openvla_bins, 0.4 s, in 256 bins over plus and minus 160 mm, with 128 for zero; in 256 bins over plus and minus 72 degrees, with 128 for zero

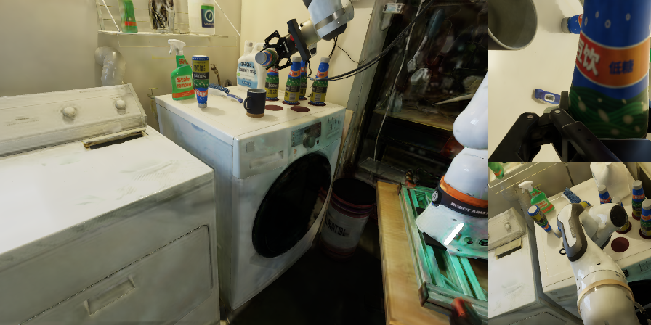R 80 -418 969, -84 35 43, -46 -86 -21, 65. Camera 308, 4 -87 -49

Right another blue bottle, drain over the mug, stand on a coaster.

148 127 146 83 134 174 73
